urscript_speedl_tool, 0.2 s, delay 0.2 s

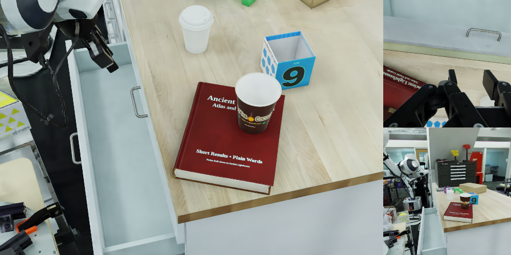R -173 740 777, 33 94 11, -36 1 93, 40. Camera 871, 0 78 63, 100 0 0

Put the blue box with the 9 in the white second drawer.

speedl(in_tool([-0.236, -0.041, -0.011, -0.21, 0.07, -0.76]), a=5)
rq_move(141)
